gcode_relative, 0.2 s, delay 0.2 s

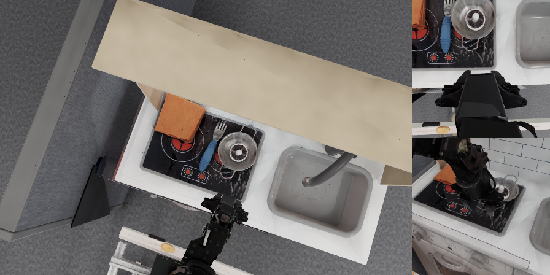R 223 -29 94, 34 -6 -94, 2 -100 7, 37. Camera 250 34 918, 12 4 -99, 35 -94 0

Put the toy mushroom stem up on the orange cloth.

G91 G1 X30.7 Y0.5 Z1.1 A0.4 B1.0 C-0.2 S35.7
